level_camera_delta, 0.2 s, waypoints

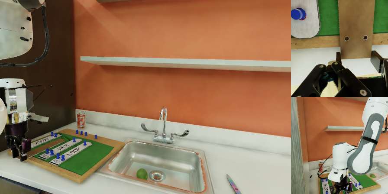R -540 390 581, 1 100 0, 93 0 -37, 51. Camera 532, 1 16 99, 100 -5 0

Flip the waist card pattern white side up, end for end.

R497500492500501501460
